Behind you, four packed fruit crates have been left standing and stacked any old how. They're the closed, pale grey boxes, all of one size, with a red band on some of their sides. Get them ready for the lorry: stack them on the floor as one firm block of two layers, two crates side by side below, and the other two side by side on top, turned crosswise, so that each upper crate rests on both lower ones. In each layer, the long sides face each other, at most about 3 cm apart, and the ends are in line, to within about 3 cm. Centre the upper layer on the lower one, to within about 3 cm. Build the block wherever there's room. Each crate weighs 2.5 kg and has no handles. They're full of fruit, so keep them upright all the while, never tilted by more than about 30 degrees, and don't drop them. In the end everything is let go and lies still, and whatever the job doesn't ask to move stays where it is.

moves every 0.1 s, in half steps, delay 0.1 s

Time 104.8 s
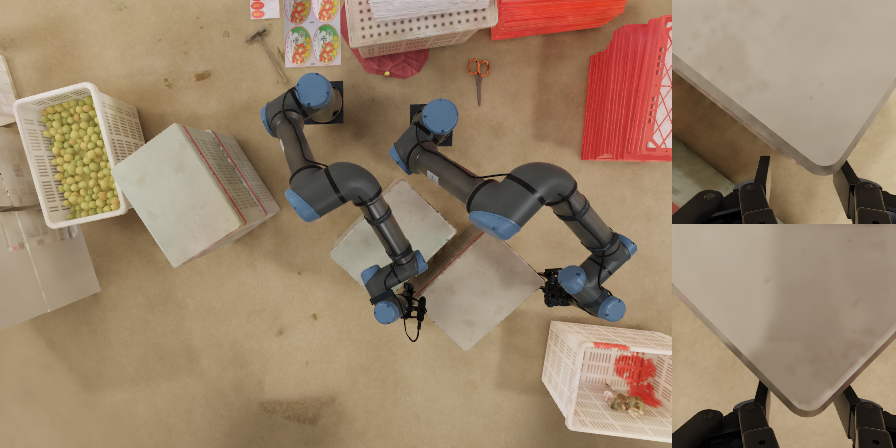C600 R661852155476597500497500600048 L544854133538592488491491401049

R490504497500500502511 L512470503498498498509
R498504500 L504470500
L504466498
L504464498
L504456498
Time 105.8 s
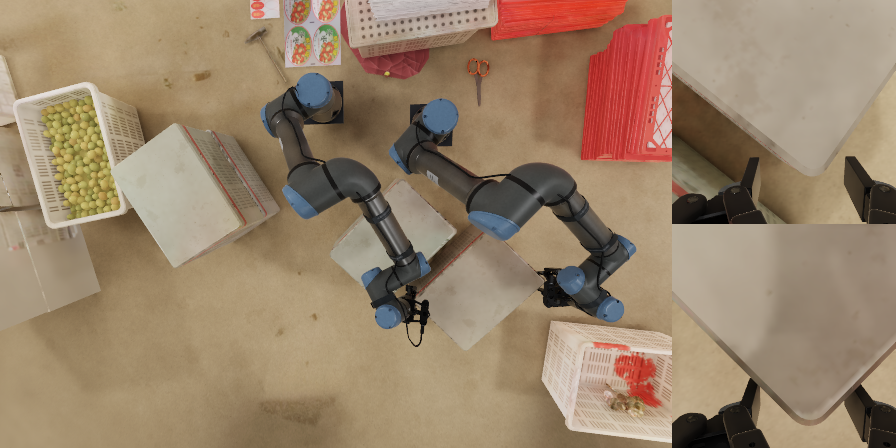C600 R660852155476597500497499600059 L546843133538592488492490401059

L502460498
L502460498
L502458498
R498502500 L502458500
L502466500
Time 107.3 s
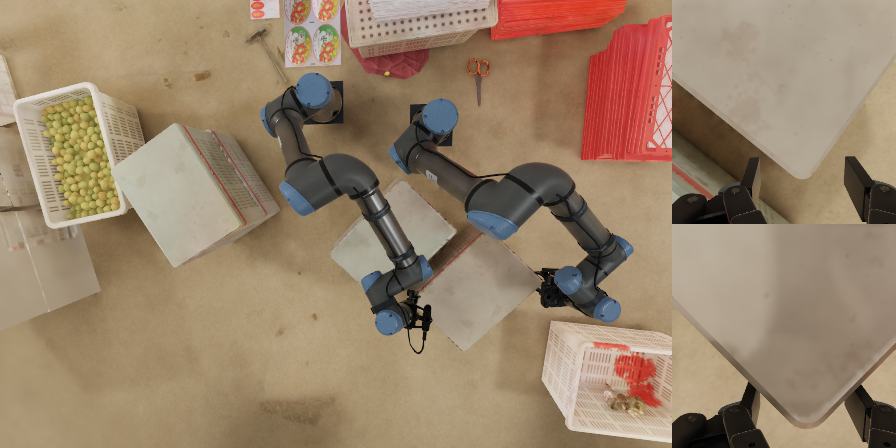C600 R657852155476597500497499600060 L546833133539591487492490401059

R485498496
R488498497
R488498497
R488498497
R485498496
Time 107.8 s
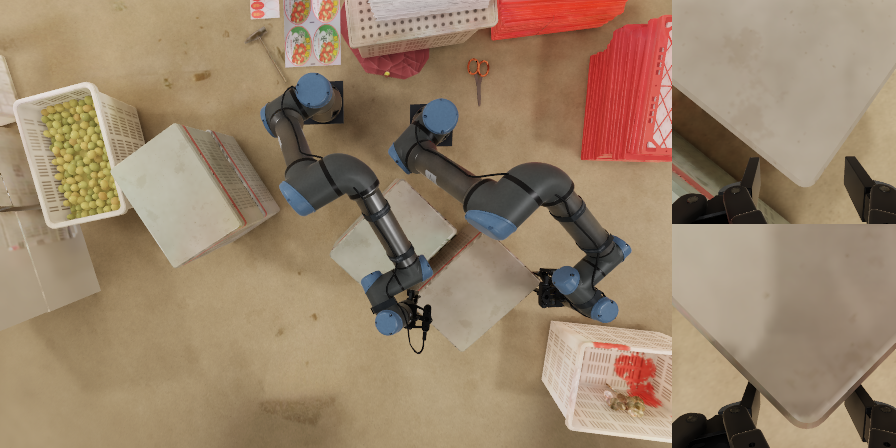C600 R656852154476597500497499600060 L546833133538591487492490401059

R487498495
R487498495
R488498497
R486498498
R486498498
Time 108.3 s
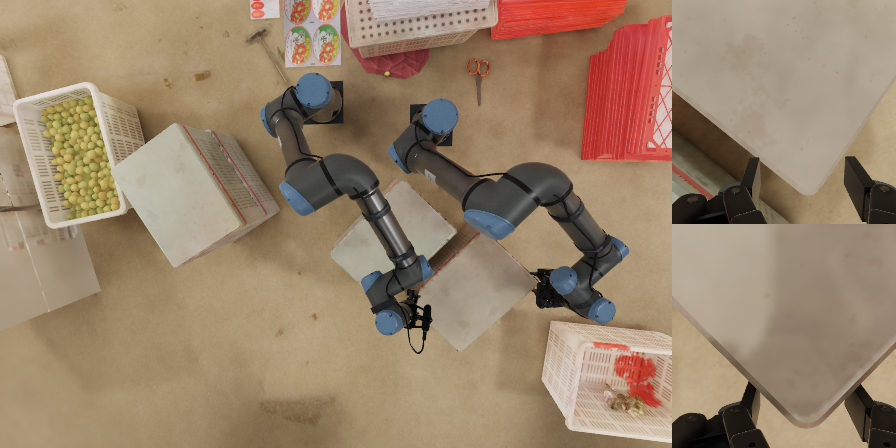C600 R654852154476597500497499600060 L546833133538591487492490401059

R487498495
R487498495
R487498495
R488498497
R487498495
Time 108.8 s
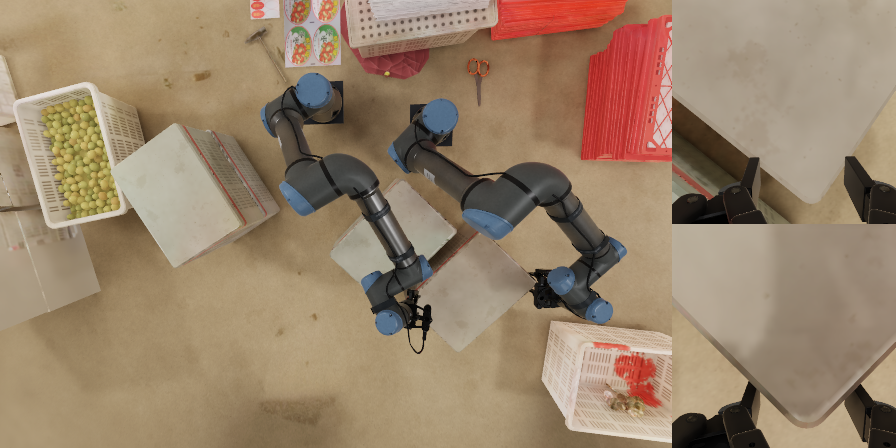C600 R652852154476597500497499600059 L546833133538591487492490401059

R488498497
R485498496
R486498498
R487498495
R488498497
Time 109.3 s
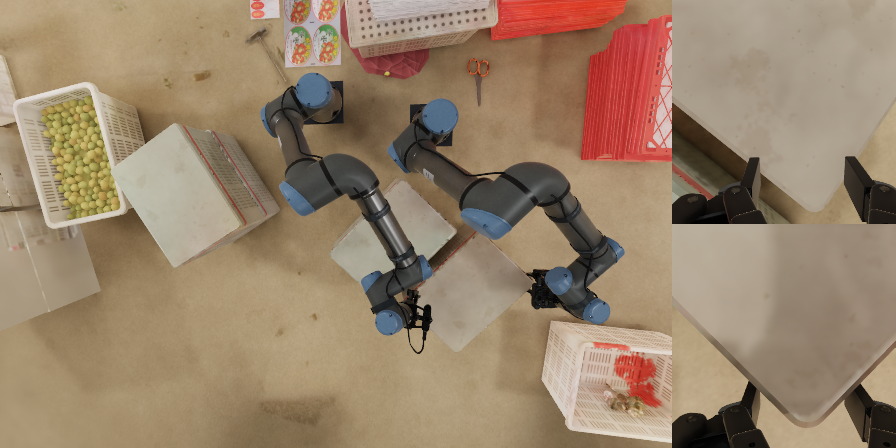C600 R650852153476597500497499600059 L546833133538591487492490401059

R490498497
R490498497
R492498497
R492498497
R490498497
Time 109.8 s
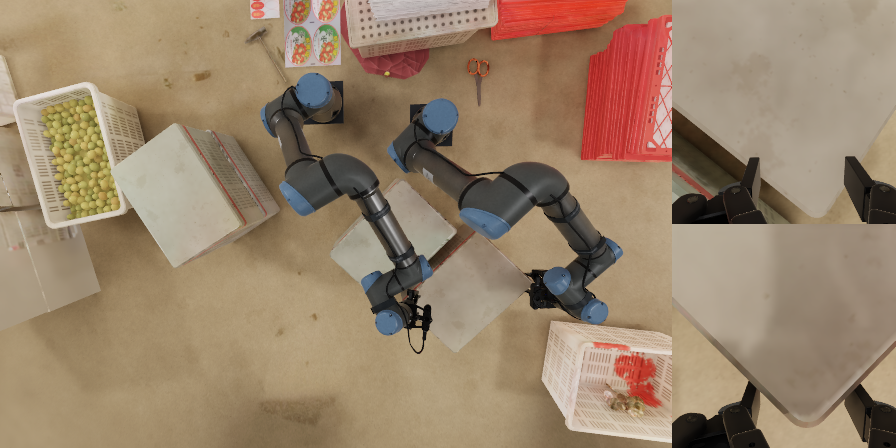C600 R649852153476597500497499600060 L546833133538591487492490401059

R490498497
R490498497
R490498497
R490498497
R490498497
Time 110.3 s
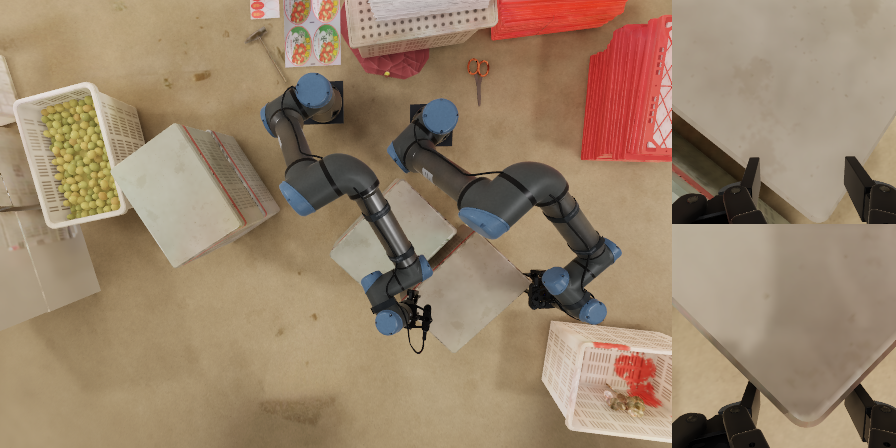C600 R647852153476597500497499600059 L546833133538591487492490401059

R492498497
R492498497
R492498497
R492498497
R492498497
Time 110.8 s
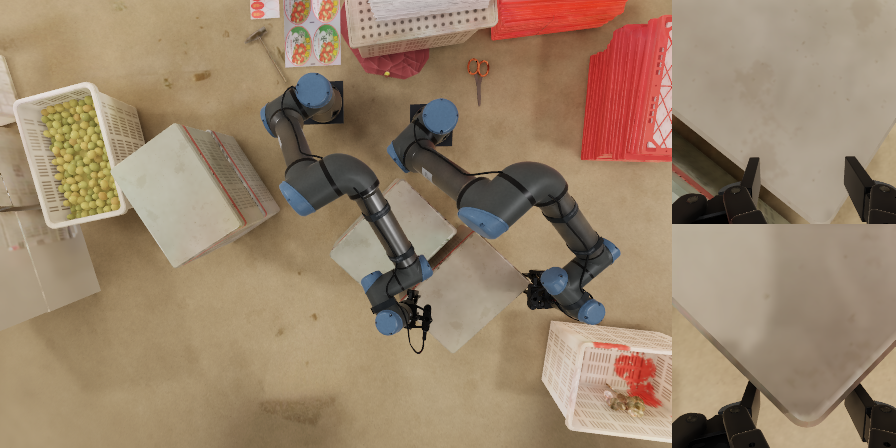C600 R647852153476597500497499600060 L546833133538591487492490401059

R494498497
R494498499
R496498498
R496498498
R496498496
R496498496
R496498498
hold
R494498497 L492508501
R492498497 L484518500
R490498497 L484516498
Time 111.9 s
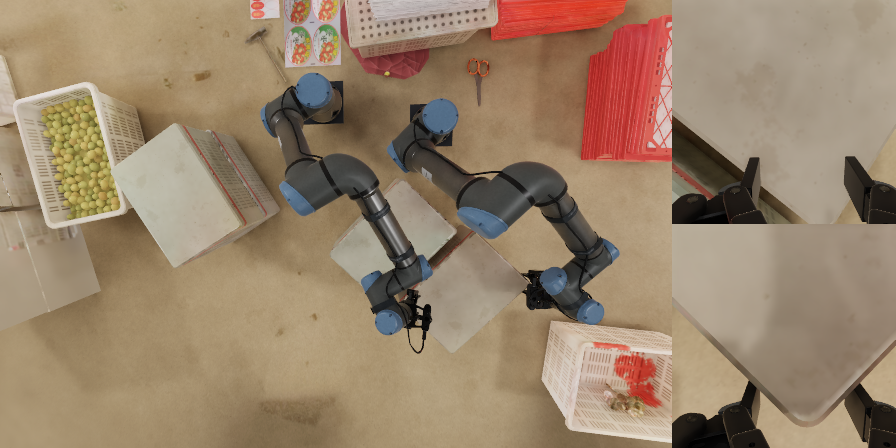C600 R646852152476597500497499600060 L545835133538592488492490401059

R488498497 L494504497
R487498495
R485498496
R487498495
R488498497
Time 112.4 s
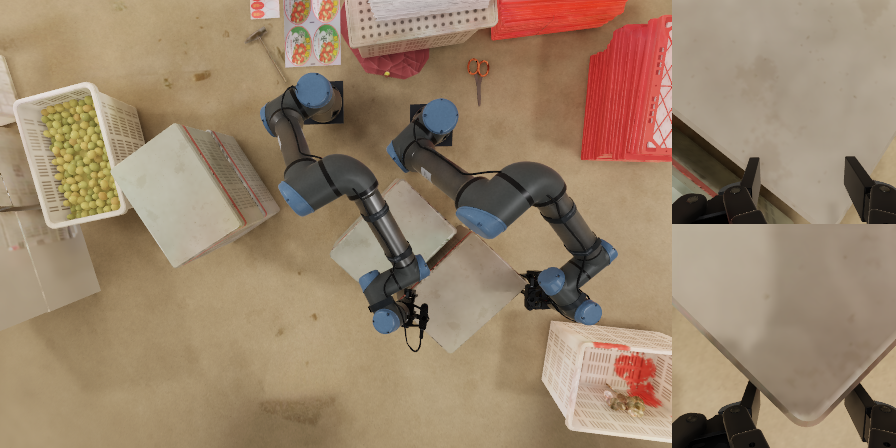C600 R644852152476597500497499600060 L544835133538592487492490401059

R488498497
R486498498
R485498496
R487498495
R487498495
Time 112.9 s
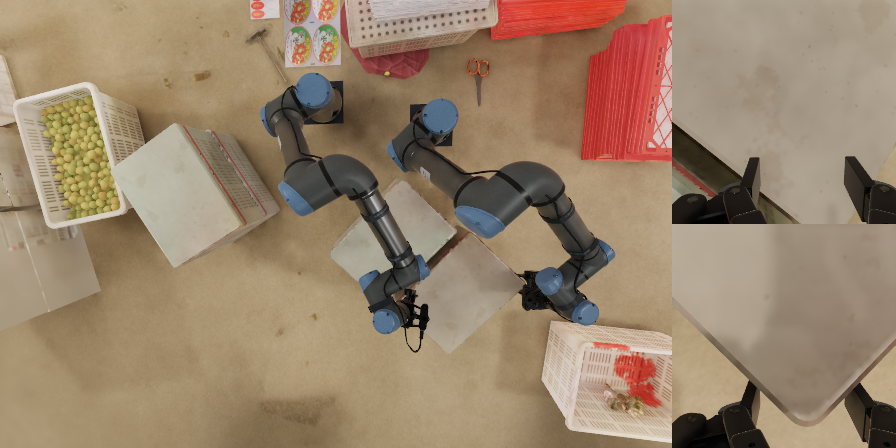C600 R642852152476597500497499600060 L544835133538591487492490401059

R488498497
R488498497
R488498497
R488498497
R485498496
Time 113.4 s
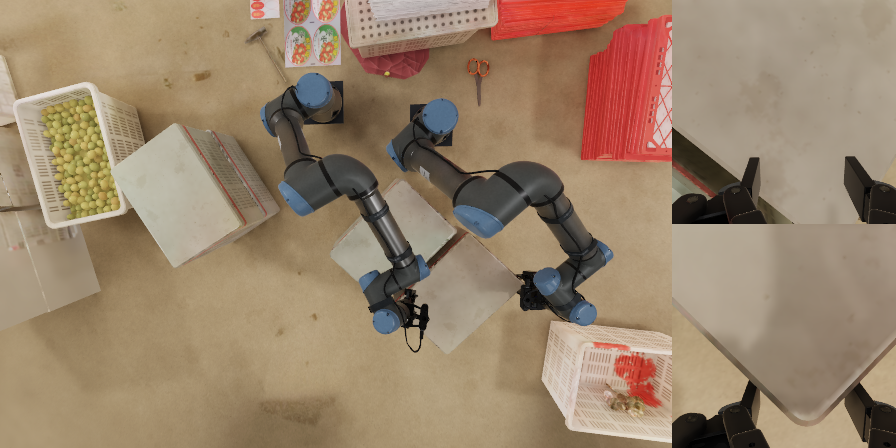C600 R641851151476597500497499600060 L544835133538591487492490401059

R487498495
R487498495
R488496497
R486496498
R486498498
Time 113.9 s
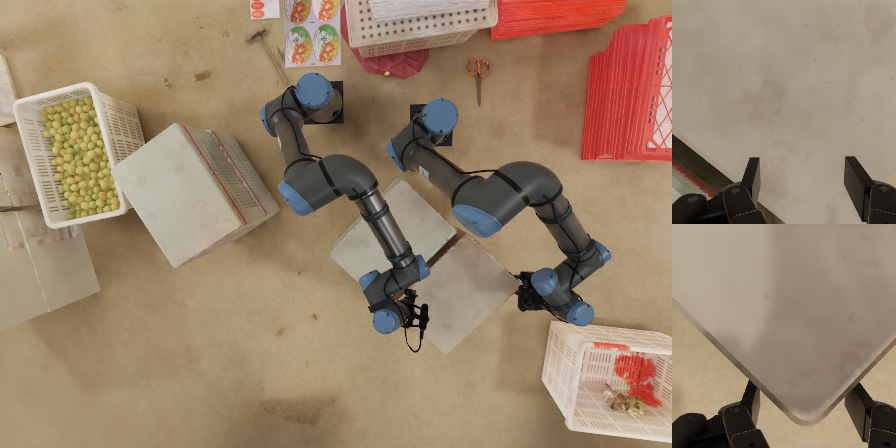C600 R639851151476597500497499600059 L544835133538591487492490401059

R488498497
R488498497
R487498495
R487498495
R487498495
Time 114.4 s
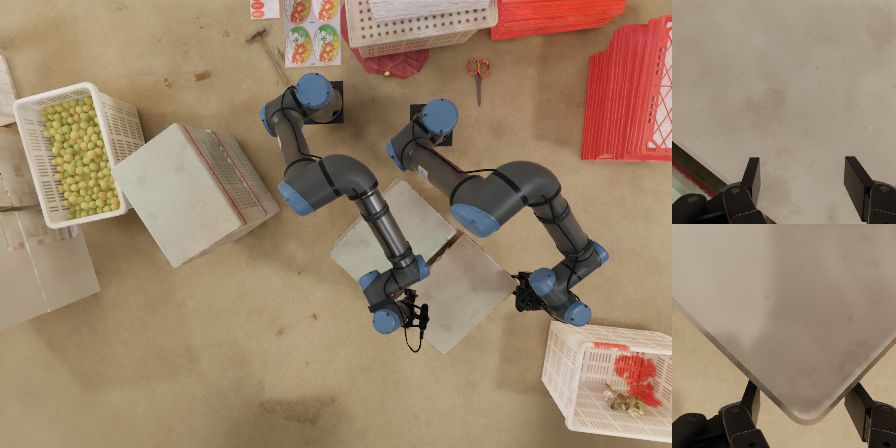C600 R637851151476597500497499600059 L544835133538591487492490401059

R488498497
R488498497
R488498497
R485498496
R485498496
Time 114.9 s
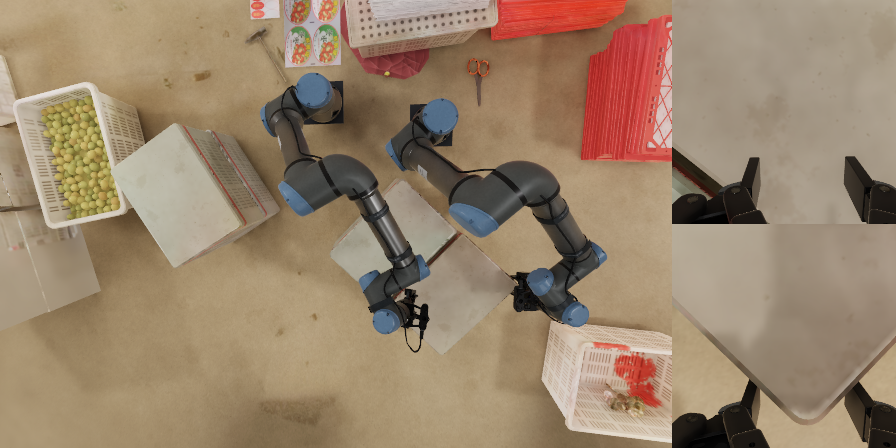C600 R635851150476597500497499600059 L544835133538591487492490401059

R486498498
R488498497
R488498497
R487498495
R488498497
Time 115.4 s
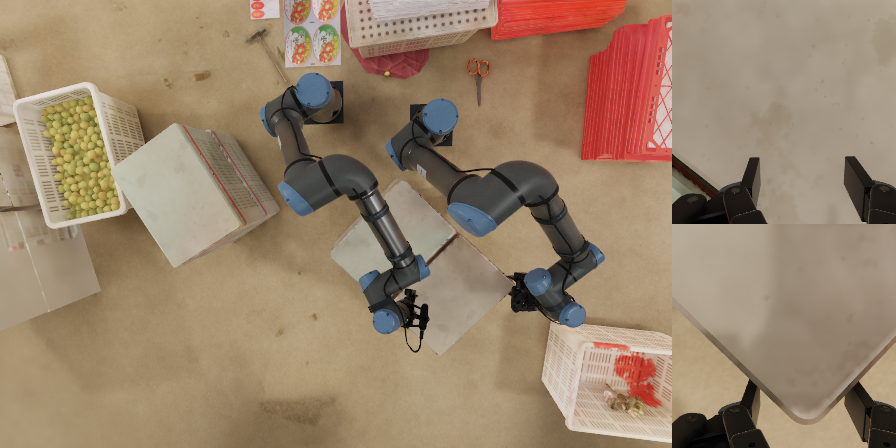C600 R633851150476597500497499600060 L544835133538591487492490401059

R490492497
R494486499
R494476499500500500528 L500500500500500500529
R496472498500500500528 L500500500500500500529
R496472498500500500528 L500500500500500500529
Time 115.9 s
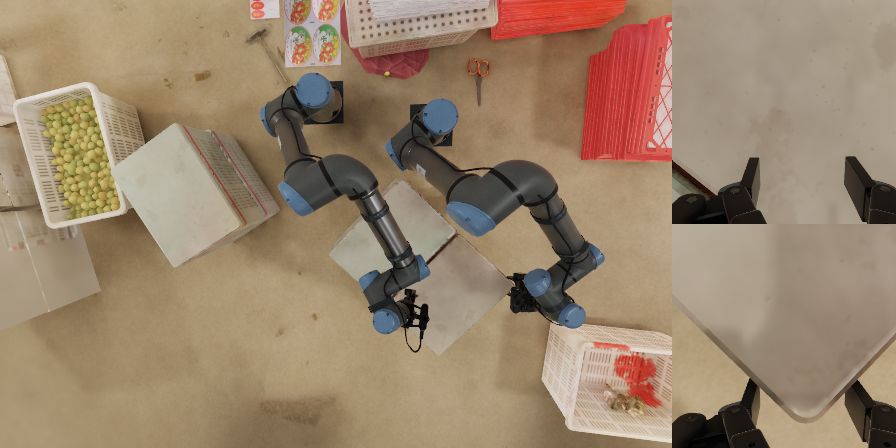C600 R632848150476597500496499600073 L544835133538591487492490401073

R500476498500500500515 L500500500500500500515
R500478498
R502478498
R500480500
R502482500
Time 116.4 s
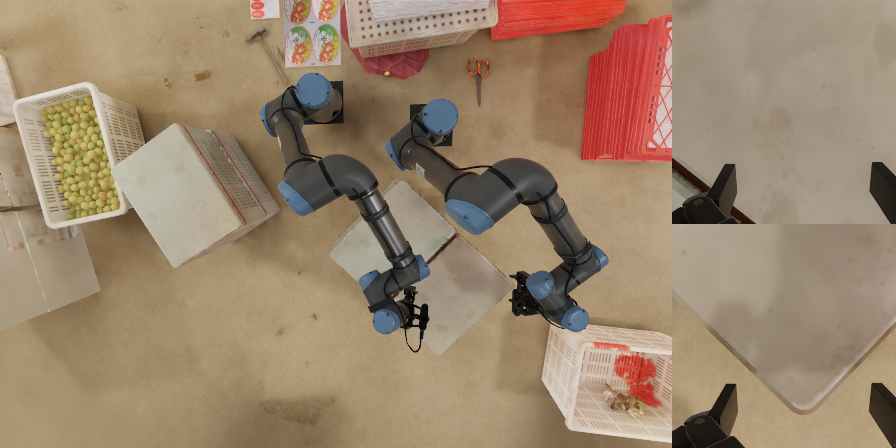C600 R632844150475597500496499600087 L544835133538591487492490401088

R502484500
R502486498
R500486500
R502488500
R502488500
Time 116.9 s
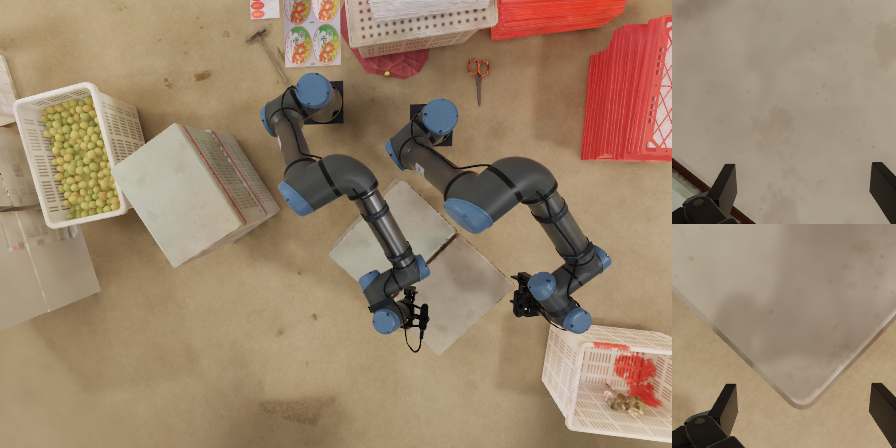C600 R632841150475597500496499600087 L544835133538591487492490401088

R502490500
R500490500
R502490500
R502490500
R502490500
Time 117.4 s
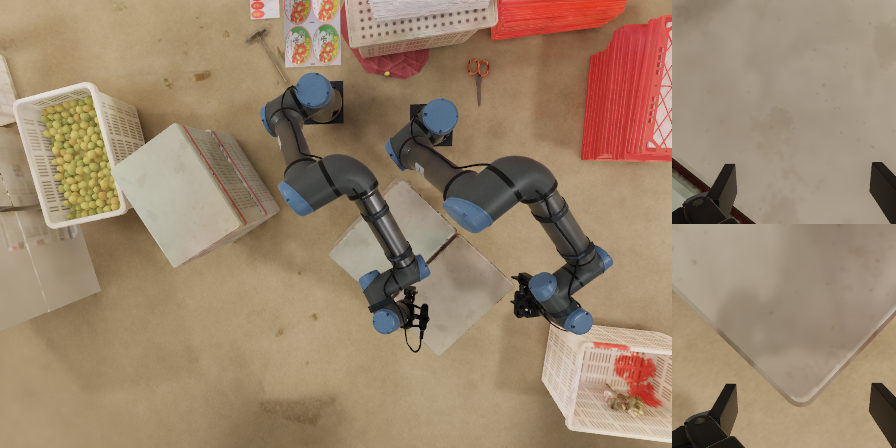C600 R632839150475597500496499600087 L544835133538591487492490401088

R502492500
R502492498
R502492500
R502492500
R502492500
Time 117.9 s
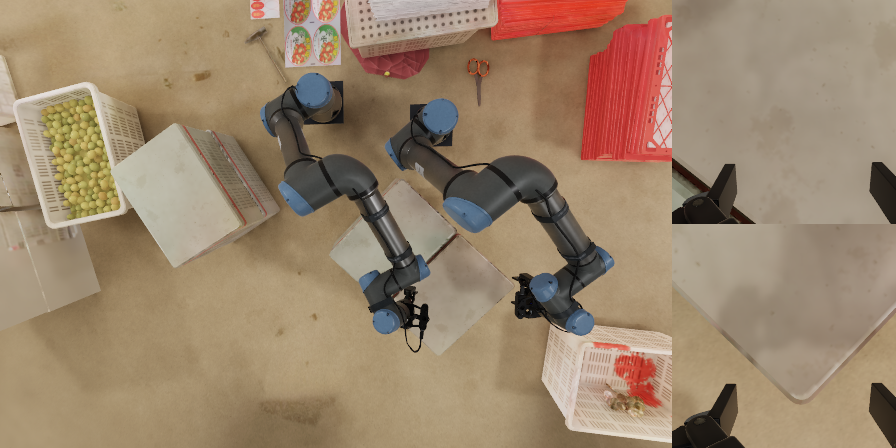C600 R632838150475597500496499600087 L544835133538591487492490401088

R502492500
R502492500
R500492500
R502494500
R502494500
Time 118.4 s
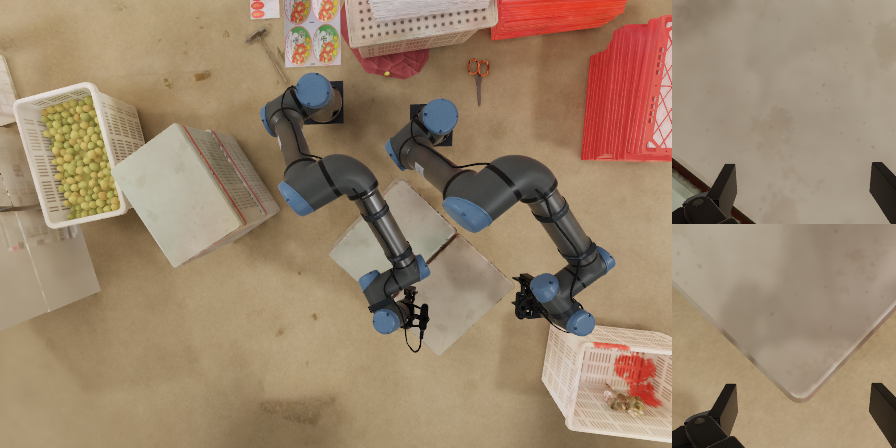C600 R632837150475597500496499600087 L544835133538591487492490401088

hold
hold
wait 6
L483490494
L433458479498502502500
L361410461495504507500
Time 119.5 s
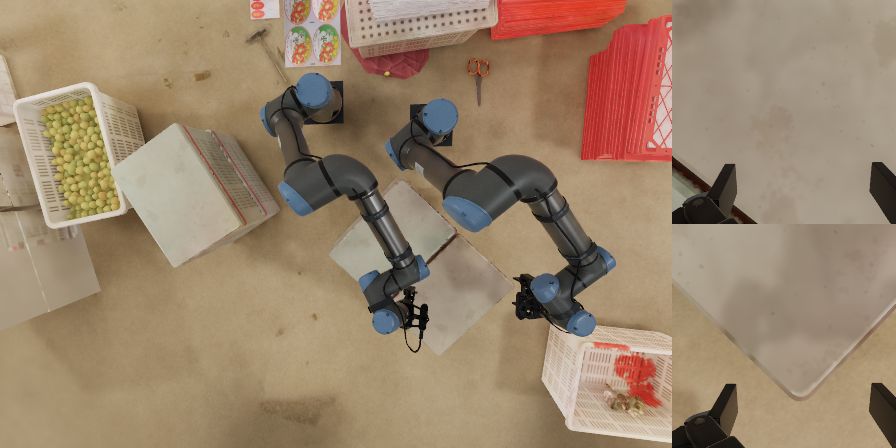C600 R632836150475597500496499600087 L541834132538592488492490401088

L283354454491508511500
L218316463491510513500
L299370483495506509500
L271354504495506511500
L227330539493508513500
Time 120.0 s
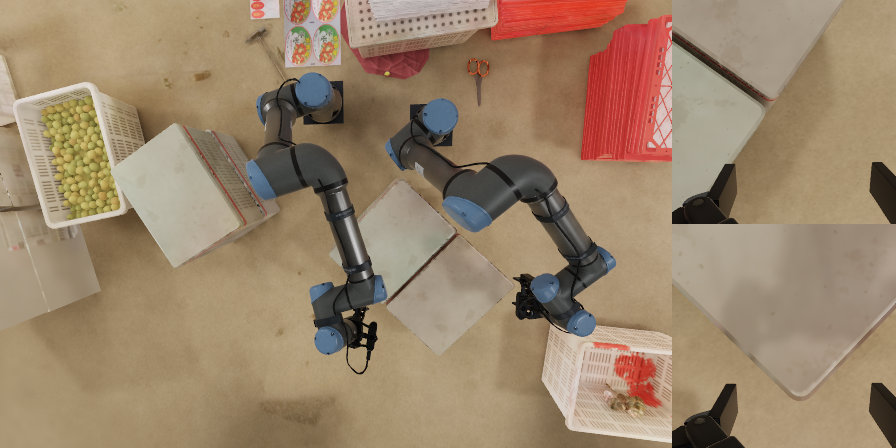C600 R632836150475597500496499600087 L495806126530594482488485402088

L251344536493508511500
L251340575495508513500
L232328619498508514500
L257344610497508512500
L283350641497506512500
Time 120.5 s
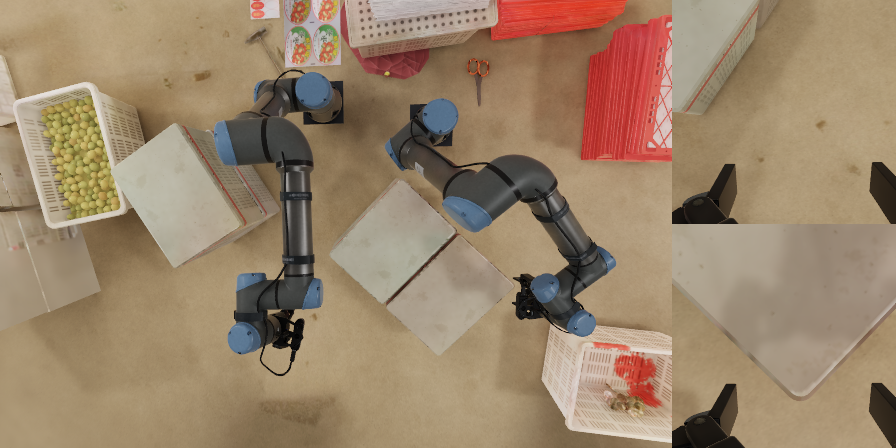C600 R632836150475597500496499600087 L430765145518596477482480404088

L291354677502506514500
L313366660501506512500
L352382668501506510500
L371394678503506510500
L387404660501504508500
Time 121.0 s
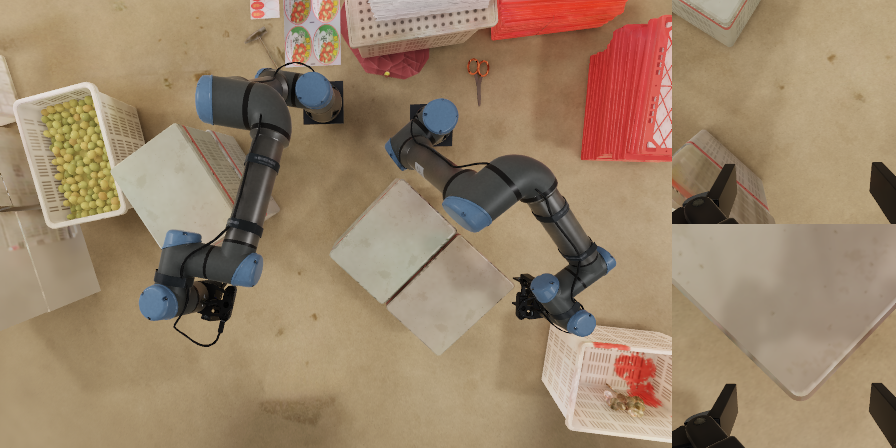C600 R632836150476597500496499600087 L393739181509597479480481404088

L423424638501504508500
L447444615503502506500
L445444619503504506500
L478470555
L494492515
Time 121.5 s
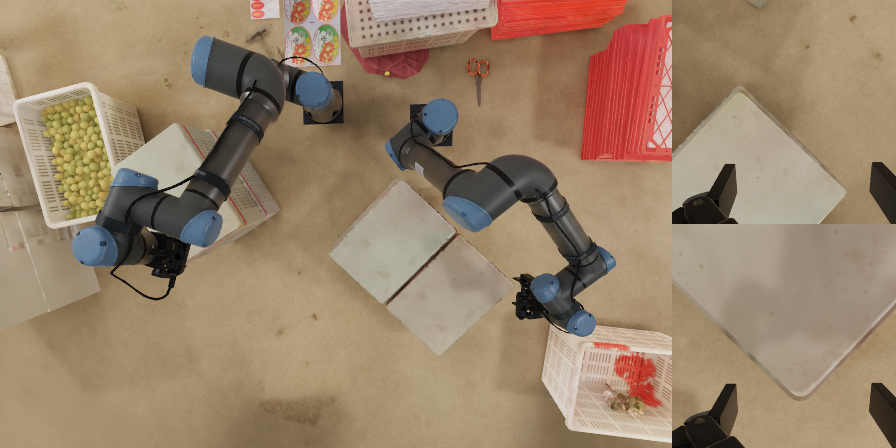C600 R632836150476597500496499600087 L380726206505598480479481404088

hold
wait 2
L484506502
L440524503502500502500
L374552510504502502500
L308582526506504501500
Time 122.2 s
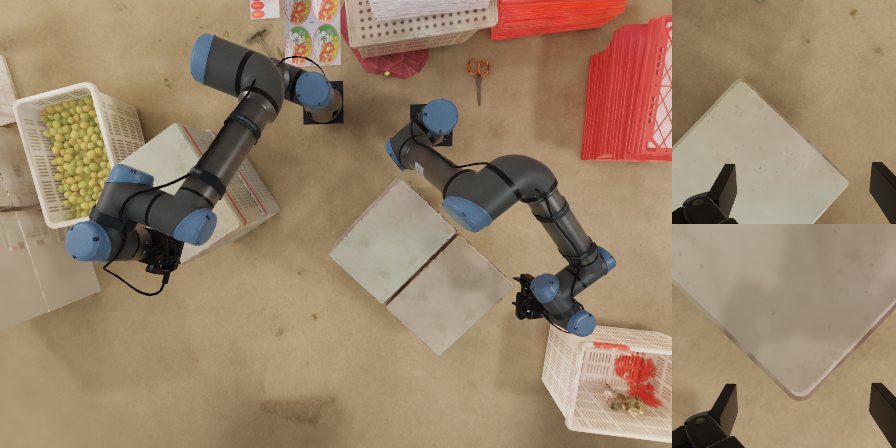C600 R632836150476597500496499600087 L371729206504598481479482404088

L259606556506504499500
L228626589508504499500
L319586569506502497500
L317592593506502497500
L309606624504502498500
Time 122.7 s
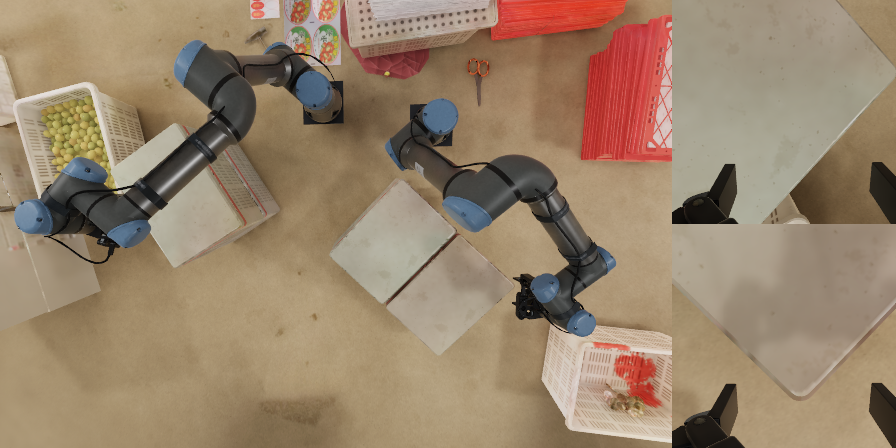C600 R632836150476597500496499600087 L325750220505599485476487404088

L330598616
L355590621502504498500
L370588627502502496500
L349606658502504496500
L409568605
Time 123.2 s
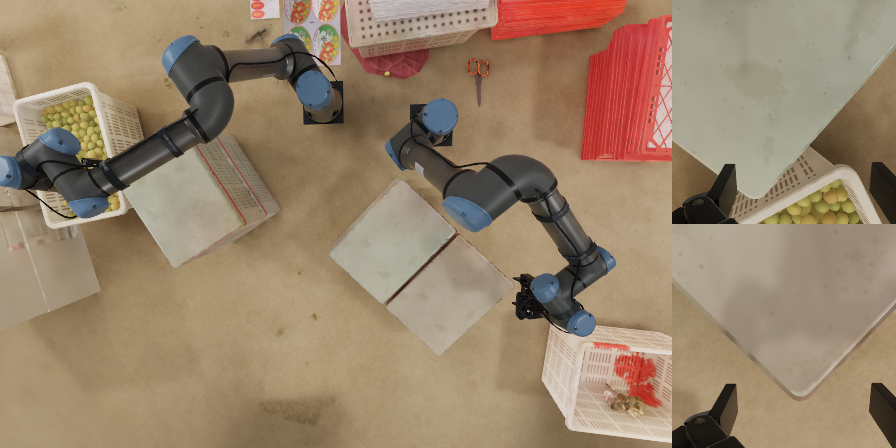C600 R632836150476597500496499600087 L286774252507599487474490404088

L461532549
L491510513
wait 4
R479494494
R425474478502504500500
R344446459504508500500
